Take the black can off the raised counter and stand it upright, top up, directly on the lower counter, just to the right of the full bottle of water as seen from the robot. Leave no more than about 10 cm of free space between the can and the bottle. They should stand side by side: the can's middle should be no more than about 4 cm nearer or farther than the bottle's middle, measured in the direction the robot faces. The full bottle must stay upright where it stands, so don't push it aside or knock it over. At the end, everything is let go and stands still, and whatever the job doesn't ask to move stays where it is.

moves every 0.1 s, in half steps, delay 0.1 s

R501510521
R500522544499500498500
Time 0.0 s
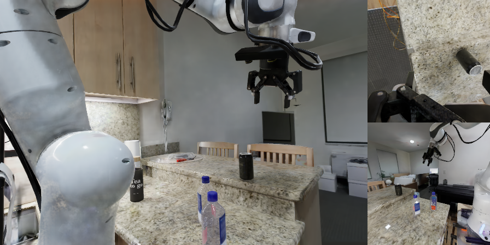C499 R569492385507593536437476574088e454435312

R501542586496498495500
R502560621496498493500
R502572647495498491500
R505580656492498490500
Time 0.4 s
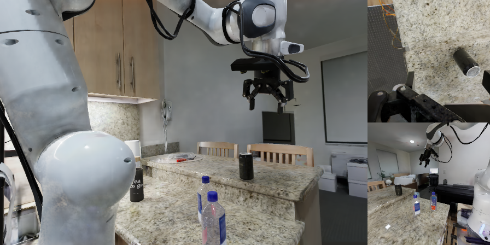C499 R568499400509593535435479573088e458435317

R507582656492498488500
R511580652491498486500
R514576651491496484500
R517570652490496482500
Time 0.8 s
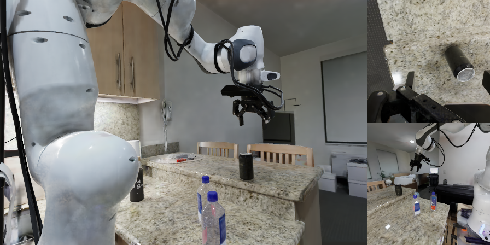C499 R567511420513594532432485572088e464435327

R519568654490496482500
R521568653491498484500
R524566635491498486500
R528564617492498488500
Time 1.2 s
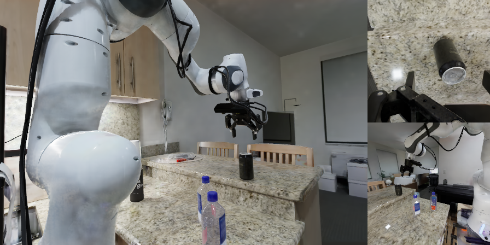C499 R566523442519594527429494570088e471438340

R533552586494500489500
R533542561497500491500
R527522537498502494500
R520506521
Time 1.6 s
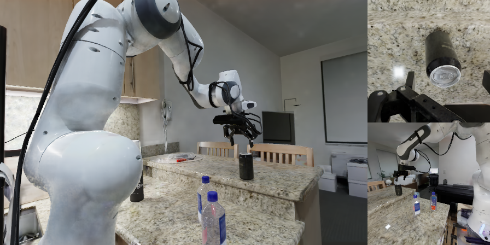C499 R568532454522595525428499569088e477443351

R515494514
R511488509
R509490508
R508492506
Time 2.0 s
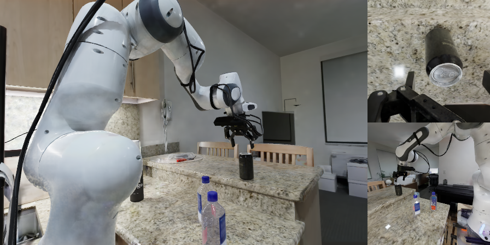C499 R569533456522594524428499569088e478444353

R506496504
R503498503
hold
hold
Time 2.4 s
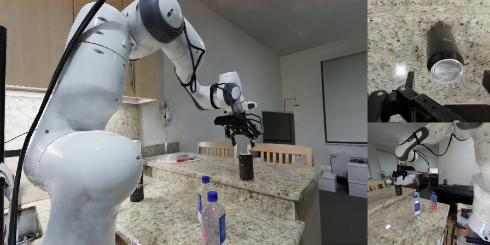C499 R570532456523594524428500570088e478444353

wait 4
R501516508
R506530517
R513554525
R520570534
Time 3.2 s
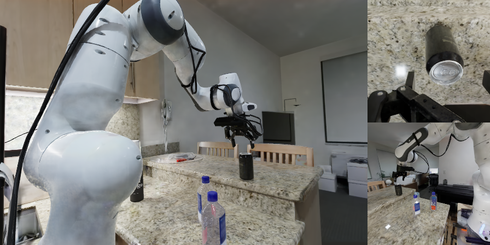C499 R570534457523594524428500570088e479445355

R524578534
R526578534
R524564528
R521548525
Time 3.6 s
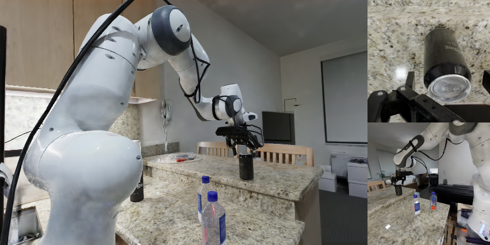C499 R572546460523595522428501570088e483449360

R515524518
R511508513506500498500
R507498508506500500500
R504496507
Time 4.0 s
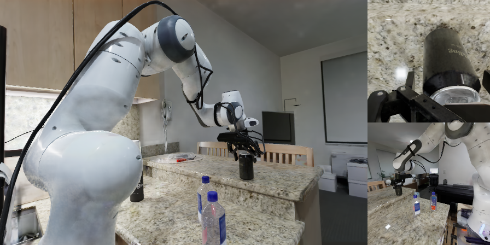C499 R574551462524595522428502569088e485452363

R504498505506500500492
R503498503504500501493
R501500502504500501490
R500502500503500501495
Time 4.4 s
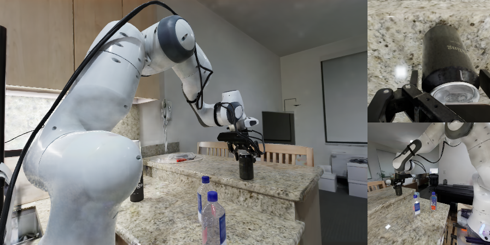C499 R574550463524594524429501570079e485452363

R502504499502500499460
R501504497500498500460
R499504498500498500460
R497504497500498500460
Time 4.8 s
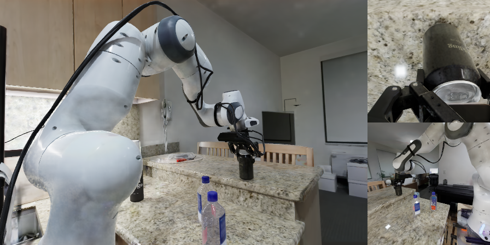C499 R575550463524594524429500570067e485452363

R497496497500498500460
R497486497500498500460
R497468497
R497450497
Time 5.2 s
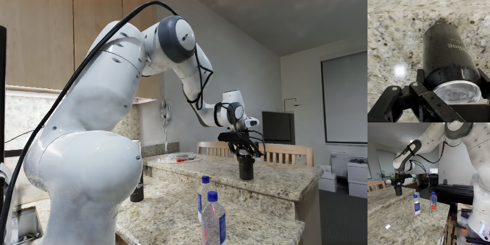C499 R575550463524594525428500570067e485452363

R497442497
R497434497
R496440495
R496450495
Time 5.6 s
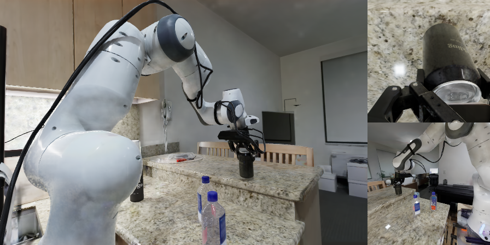C499 R575547464524594525428500569067e485451363

R496460493
R496466493
R496468495
R496468495
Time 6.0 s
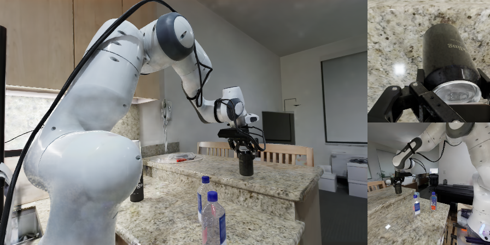C499 R575546464524594525428500569067e484450362

R496470495
R497476497
R499488496
hold
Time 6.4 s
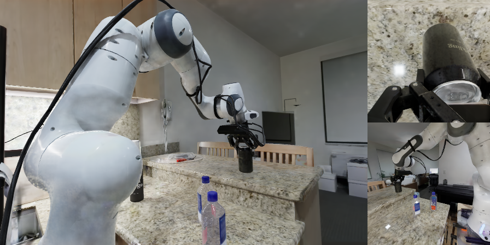C499 R574541463523594525428499569067e483450361

R502506499
R502508499
R502508499
R497508480497492499490
R492508458499484498490
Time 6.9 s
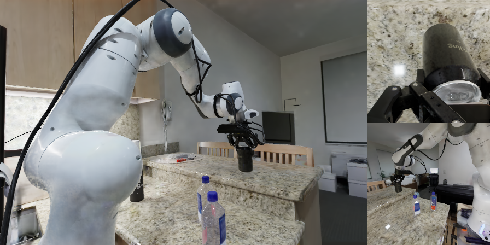C499 R574541463523594525428500569067e483449360

R481506418500474500490
R470498385503466501490
R458490362504460501490
R448486351506456500490
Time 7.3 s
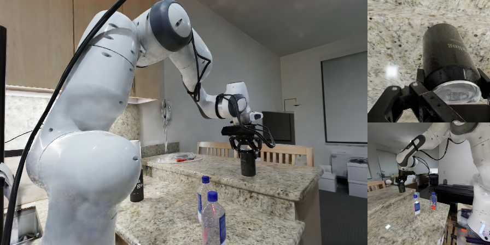C499 R574544450518595525417501556067e481445354

R441484347508452497490
R439486348508450497490
R439488348508448497490
R439490349506446498490
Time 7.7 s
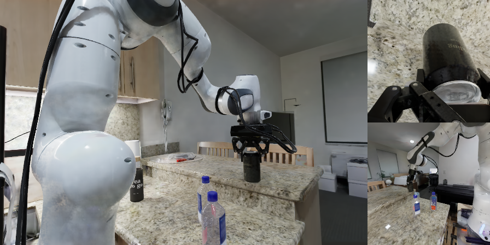C499 R569543430511595529407500536067e475440342

R439490348506446498490
R441488349506446498490
R440490351506448500490
R439490356506448500490
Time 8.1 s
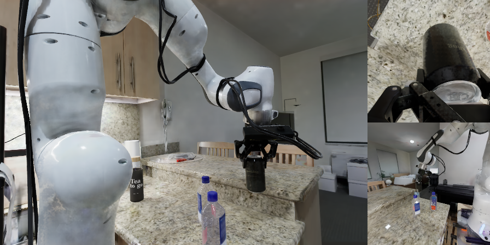C499 R562544407502595531400500507067e467436330

R429498363508452499490
R421506370508454499490
R414516379506458498490
R410522387504462499490
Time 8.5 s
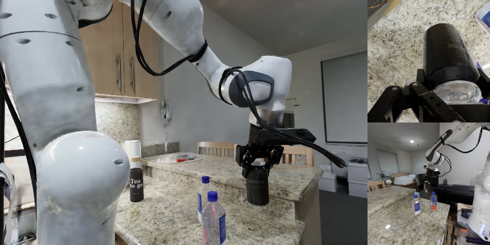C499 R554546386493595532402499481067e459435320

R417528403504470499490
R424532418505478496490
R441546437505488496490
R455560454505496496490
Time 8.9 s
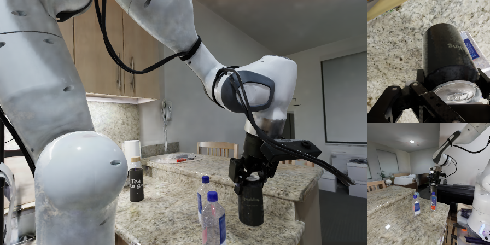C499 R542552371486594530406497465067e453435313

R474574473504500494490
R489586485503502495490
R499584496503504495490
R506580504503504497490
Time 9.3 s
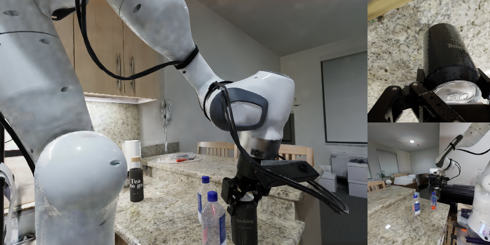C499 R536563366486594531407498463067e452435312

R513568506
R515556508
R516542505501504496490
R516532505501504496490
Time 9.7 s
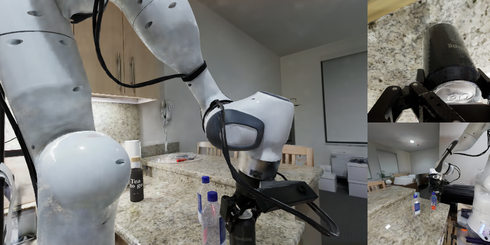C499 R535573366485594531407498462067e460435317

R516522503503504495490
R516518503503506495490
R518514503503506495490
R516514503503506495490
